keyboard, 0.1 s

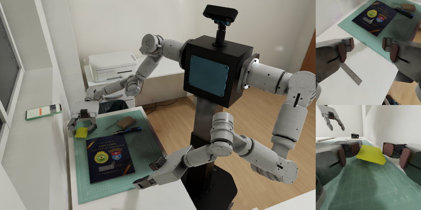R -457 921 1056, 9 7 -99, -100 3 -8, 52. L -56 840 677, -56 74 37, 57 2 82, 102. Base. Head 0 46. Camera 957, 0 56 83, 100 0 0

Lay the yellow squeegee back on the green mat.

R> d2 r4 x11
